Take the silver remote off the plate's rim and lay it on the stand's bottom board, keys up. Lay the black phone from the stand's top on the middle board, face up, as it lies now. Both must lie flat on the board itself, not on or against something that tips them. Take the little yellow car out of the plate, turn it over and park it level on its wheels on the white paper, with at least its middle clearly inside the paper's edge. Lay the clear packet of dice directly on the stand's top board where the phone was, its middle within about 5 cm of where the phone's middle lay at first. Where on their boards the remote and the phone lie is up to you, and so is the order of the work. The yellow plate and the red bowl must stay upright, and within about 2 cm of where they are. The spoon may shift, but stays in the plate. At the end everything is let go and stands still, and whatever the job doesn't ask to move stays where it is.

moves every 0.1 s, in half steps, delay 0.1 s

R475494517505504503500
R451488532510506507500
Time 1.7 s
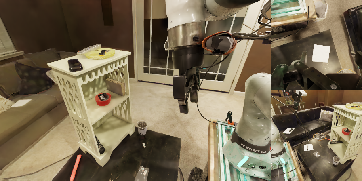C530 R538562325511595469439482423088e649492335

R426484548516510508500
R433482545514510504500
R424480548516510505500
R417478551518512505500
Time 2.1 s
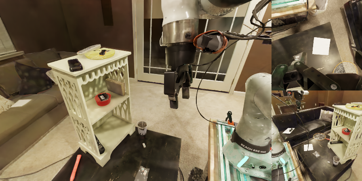C530 R531561330506596473437483424088e646490335

R408476557520512506500
R425480547516512505500
R422478547516512505500
R419478552517512506500
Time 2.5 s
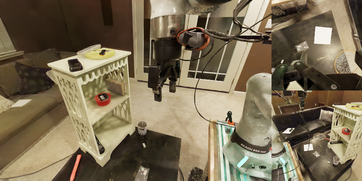C530 R520559337501598481434486426088e638488336

R411474557519514507500
R426478545516512505500
R422478547516512505500
R417478551517512506500
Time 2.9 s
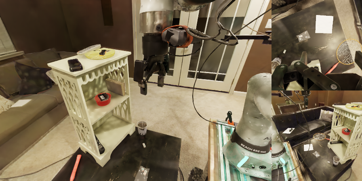C530 R511557343497599487432489428088e632487337

R408474557519514507500
R425478547516510505500
R422478547516512505500
R417478551517512506500
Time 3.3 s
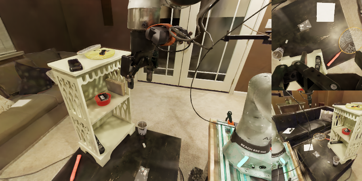C530 R500554350493600495429492430088e624486339

R408474557518514509500
R424478544515512507500
R420478546515512507500
R415476550515512507500
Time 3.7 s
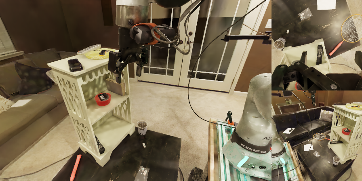C530 R492552356490599503426494433088e618485342

R407474556518512509500
R423478546513510506500
R420478546512512508500
R415476550513512509500
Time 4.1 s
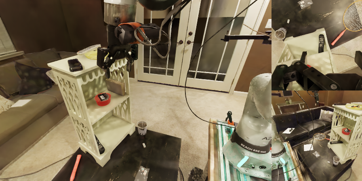C530 R481550363487599511424497436088e609486345

R407474556517514511500
R423478546513512509500
R419478545513512509500
R414476549513512509500
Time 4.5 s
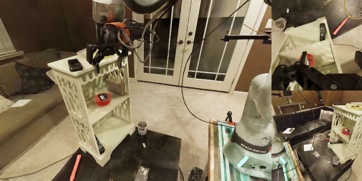C530 R471548369484597519421499439088e602487349

R405472555515512510500
R421478544511510509500
R419480545511512509500
R416478548513512509500
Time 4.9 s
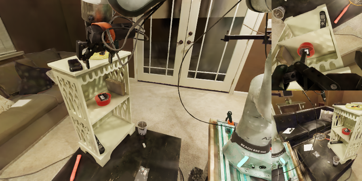C530 R461545376481595526418499442088e594489353

R407474552515512510500
R423480538512510508500
R423480538512512508500
R421478544513514506500
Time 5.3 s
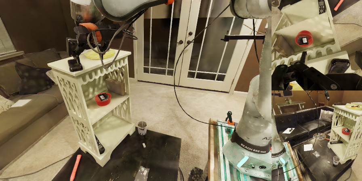C530 R450543382477591534416499445088e585493357

R418474549515514507500
R430480543511512505500
R435484539511512505500
R441484536509512504500
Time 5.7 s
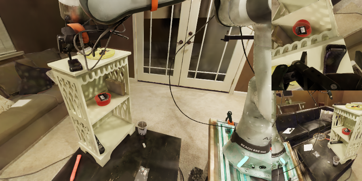C530 R441541388476588541414500449088e576498359

R448482533509510504500
R454484527507510504500
R460486524507508504500
R469488523505508503500
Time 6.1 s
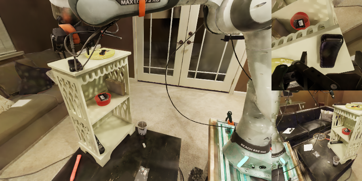C530 R435539391475586544413500451088e570502360

R474488519506508502500
R476488518506508502500
R477488516506508502500
R477490516506506502500
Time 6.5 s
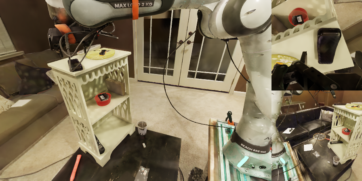C530 R431539394475585546412500453088e566506360

R483490515503506502500
R488492511503506502500
R493492510
R497492508
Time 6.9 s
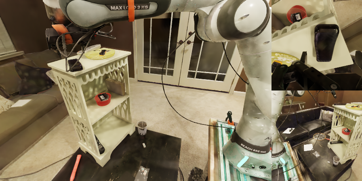C530 R429538395474584547412499453088e564507360

R498492506
R500494507
R500496504
R498498503
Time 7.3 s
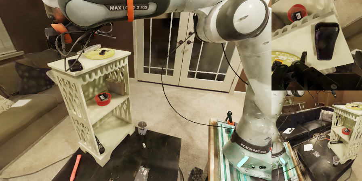C530 R429538395475584548411499454088e564508360

hold
hold
hold
hold
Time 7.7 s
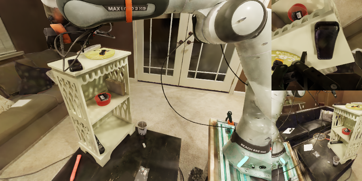C530 R429537395475584549411500455088e563509359

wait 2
R496522509
R491544521501496498500
R485566531
R481580537
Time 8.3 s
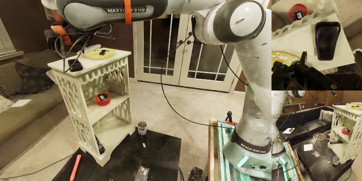C530 R428541397476584549410501455088e562510360

R481580537
R483574537
R489556528
R493540519
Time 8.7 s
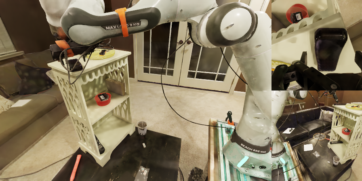C530 R426551402477584549411502455088e560512362

R498522511
R500510504
R502504501
hold
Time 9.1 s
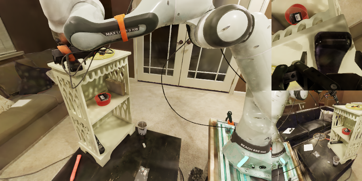C530 R425555403477584549411502455088e560513363

R502502501500496504460
R503502502500496504460
R506504502499498502460
R511502502499498502460
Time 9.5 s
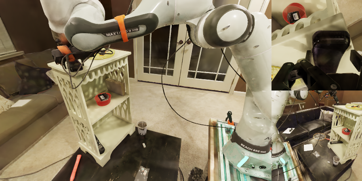C530 R424555404475583549411500454064e560512363

R509500497498500499460
R509500494498500499460
R506500494498500499460
R503500495498500499460
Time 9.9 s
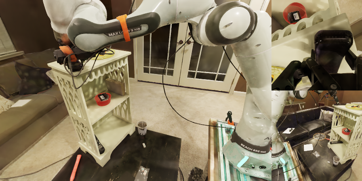C530 R425555404474583549412500453058e562511364

hold
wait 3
R512454493
R525410487
R525412487
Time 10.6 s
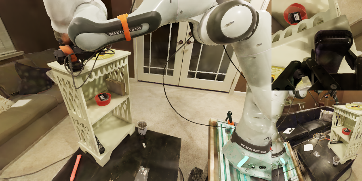C530 R426553403475584549411500454058e563510363

R518428490
R509462494
R500488500
R494500501
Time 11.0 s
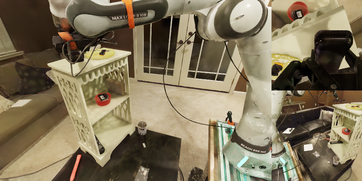C530 R429544402474583549411499455058e565507362

R494500501
R493498503
R492496502
R492496502
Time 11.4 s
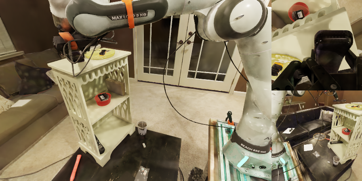C530 R429544402475584548411500453058e565508362

R493496500
R496498500
hold
hold
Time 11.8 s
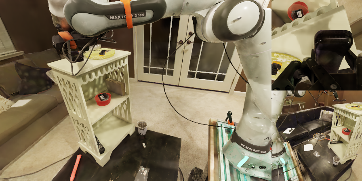C530 R428544402475584548412500453058e564508362

hold
hold
R529500488500496500490
R555502474500492500490
R582502462500488500490
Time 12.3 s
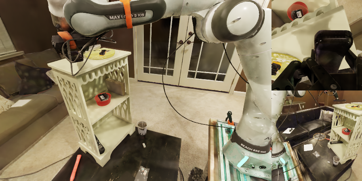C530 R429544401474584547412500453058e566507362

R586500467502488501490
R603500466503488502490
R612504463504488500490
R621510457503486499490
